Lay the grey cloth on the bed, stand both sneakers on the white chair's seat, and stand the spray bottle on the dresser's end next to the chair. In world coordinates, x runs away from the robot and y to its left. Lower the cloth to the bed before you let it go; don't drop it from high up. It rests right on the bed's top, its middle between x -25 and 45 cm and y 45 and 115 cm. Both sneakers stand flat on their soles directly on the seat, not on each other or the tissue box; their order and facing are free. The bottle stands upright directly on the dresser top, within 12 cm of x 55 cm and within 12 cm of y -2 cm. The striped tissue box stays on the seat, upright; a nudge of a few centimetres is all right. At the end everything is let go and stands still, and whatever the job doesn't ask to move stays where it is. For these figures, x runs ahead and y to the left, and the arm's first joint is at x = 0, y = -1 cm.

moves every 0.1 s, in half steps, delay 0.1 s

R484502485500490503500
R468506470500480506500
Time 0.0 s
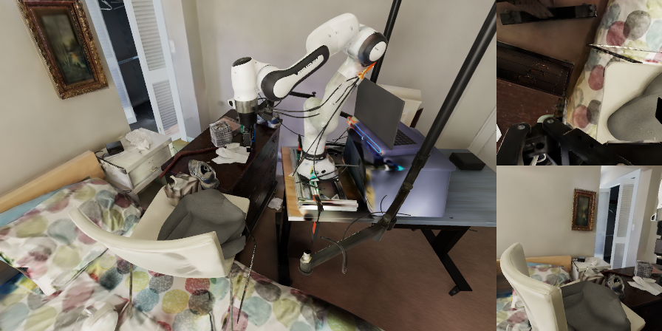C538 R504644465509600499487500401084e607549506

R439510442500464511500
R416514423500452514500
R395518404500440517500
R381520390499432518500
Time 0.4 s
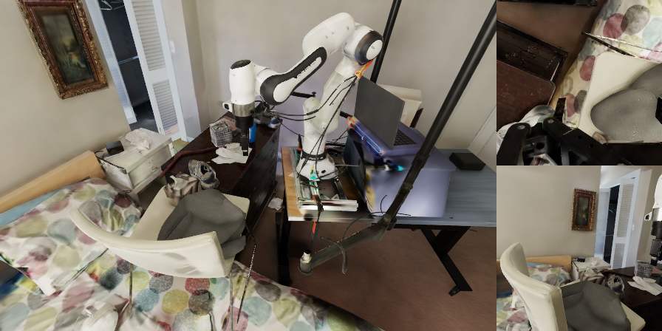C538 R495645456501600500508500400084e599547505

R375522382496428518500
R371522378495426517500
R369522376491426516500
R368522378491426516500
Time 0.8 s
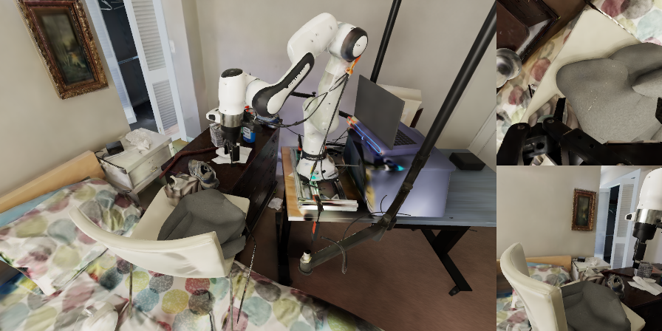C538 R479648440491600496543500410084e582547502

R368524378488426516500
R368526378486426515500
R369534379485424513500
R369540382485424513500
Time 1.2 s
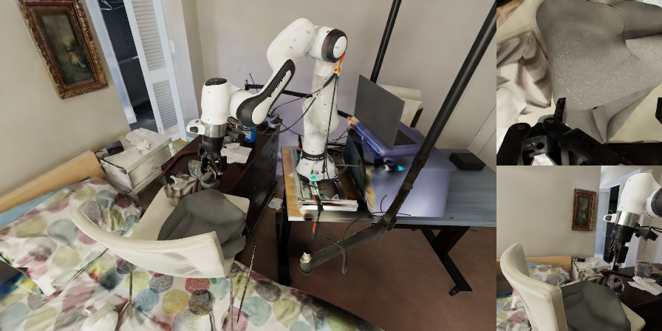C538 R459652421487598484576500435084e560552498

R368554389488446510500
R368562395492468506500
R381566407494484503500
R393564418496492502500
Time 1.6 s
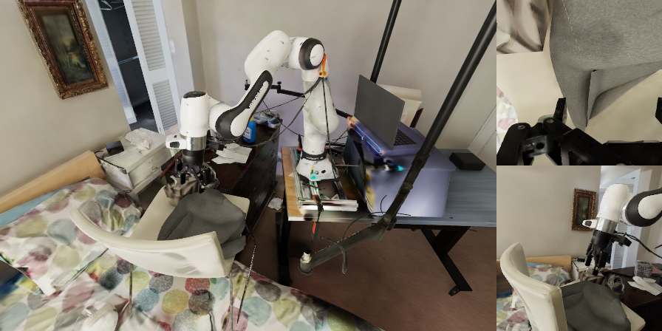C538 R443660408487597478586500449084e542561493

R415554439
R432540455
R454522473
R471506484
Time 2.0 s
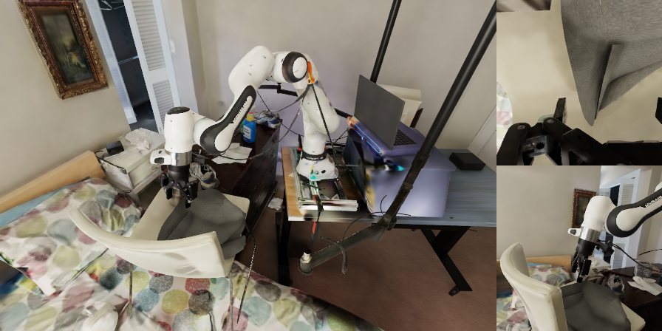C538 R435667402488596476587499450084e533569490

R481498493
R490496499
R493498502
R496500504
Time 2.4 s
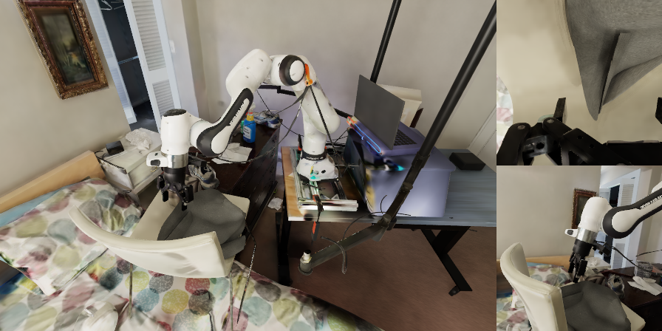C538 R433667401487596476587499450084e531571489

R497502503
hold
hold
hold
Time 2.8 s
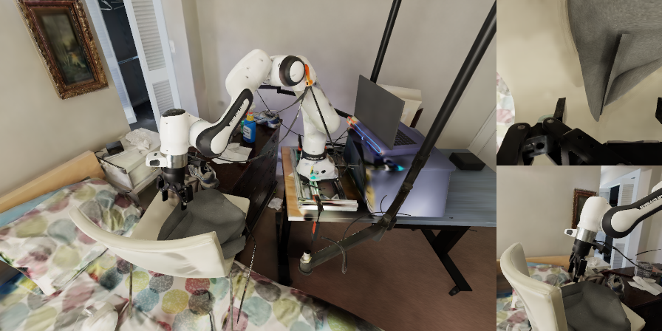C538 R433667401487596477587500450084e531571488

hold
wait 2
R501522496500496500500
R501544490500492500500
R498568484500490500500
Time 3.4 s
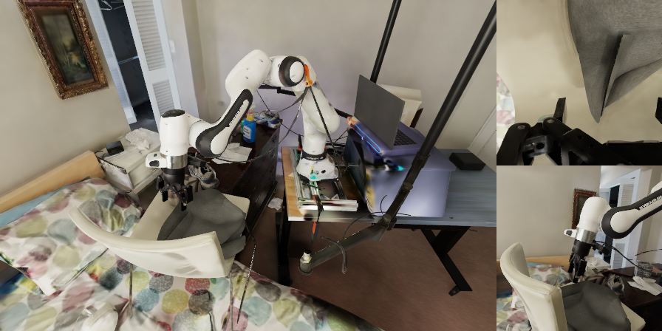C538 R433669401488597478587500450084e530572487

R495584479499488501500
R488584475497488503500
R484580474496492504500
R479574472495494506500
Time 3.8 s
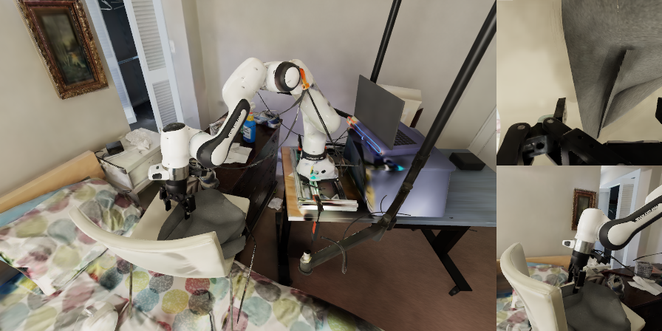C538 R434681399491597479588499453084e526577485

R479568472495494506500
R480558475495496506500
R481548476495496506500
R482528481495496506460
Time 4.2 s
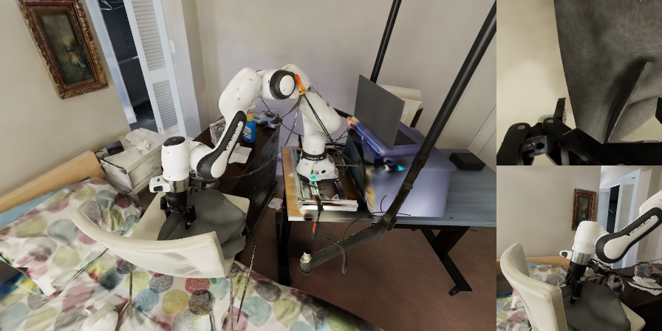C538 R433692397491597479589499454084e523583483

R484512485495496506460
R487504488495498506460
R488506492496498504460
R493510496496498504460
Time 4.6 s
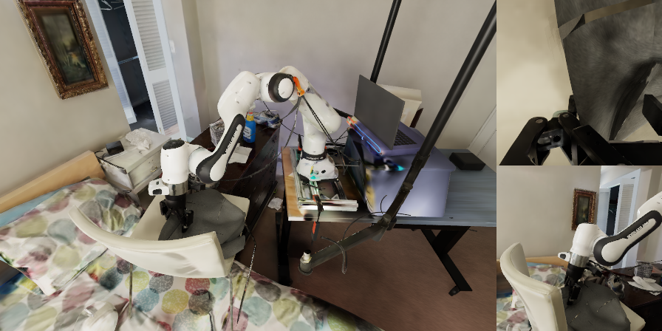C538 R432691396489597478589499454054e522585482

R496514496497496503460
R498514496497496503460
R500512497497496503460
R501510496499496501460
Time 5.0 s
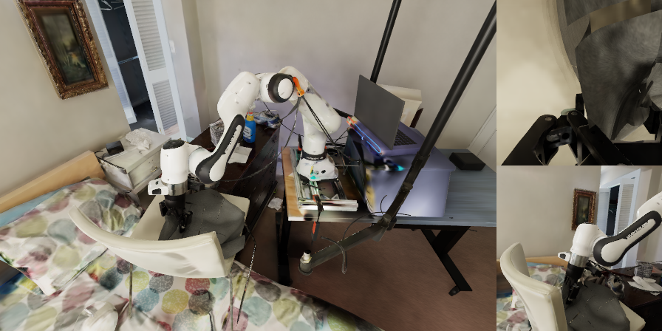C538 R431692396489597478589499454052e522585482

R501510496
R501508496
R501508496
R501508496
R501508496
R501508496
R501508496
R501508496
R501508496
R501508496
R501508496
R501508496
R501508496
R506486497500498503490
R511466497500498506490
R521430498502500507490
R530396501503500511490
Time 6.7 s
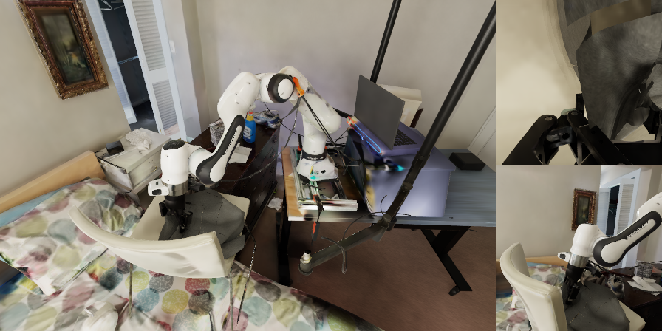C538 R432690394488597478590501456052e523583482

R538362506505502513490
R544340514506504514490
R552332524507506513490
R556332531512508511490
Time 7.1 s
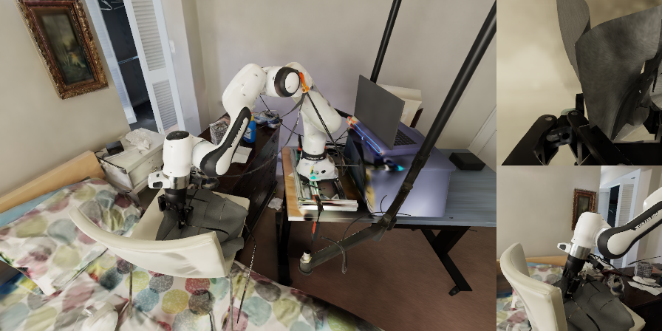C538 R434675391482596477590507457052e529576482

R558336535512508511490
R558342535512508511490
R558346535510508510490
R558350535510508510490
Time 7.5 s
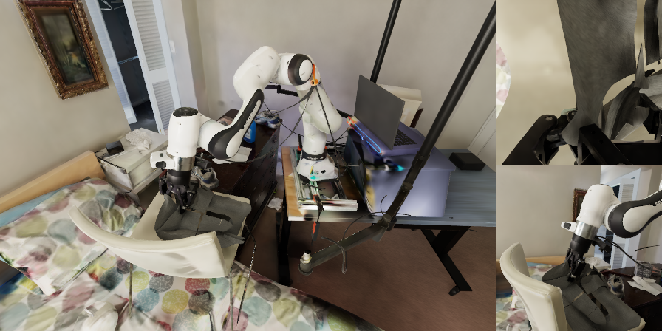C538 R439652392476595482589514456052e539565485

R555364532509508508490
R552376530507508510490
R545402528506508505490
R538424527506506505490
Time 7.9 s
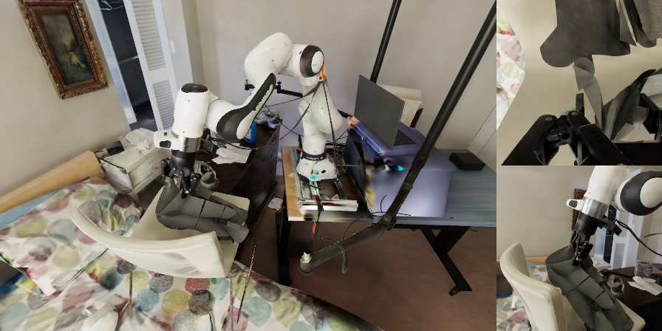C538 R443638393472595484588519456052e545560486

R529448525503506503490
R525462523503506503490
R522470523503506500490
R520472525503506500490
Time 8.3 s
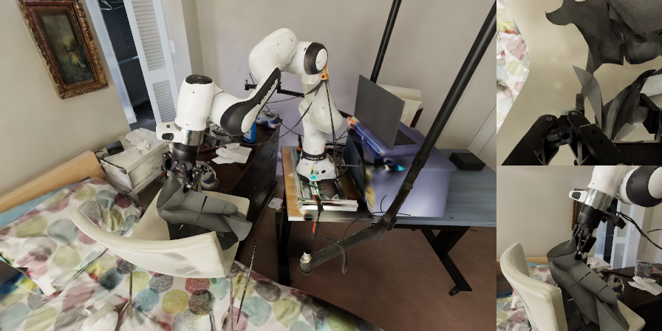C538 R444635393471594485587520455052e548559487

R519472524503506500490
R519470524
R518470519
R513476515
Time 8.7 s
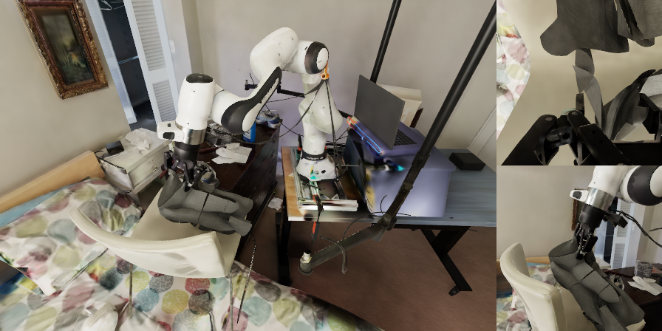C538 R446633395471595486586520454052e549558488

R509486508
R503498503
R501506499
R498508496
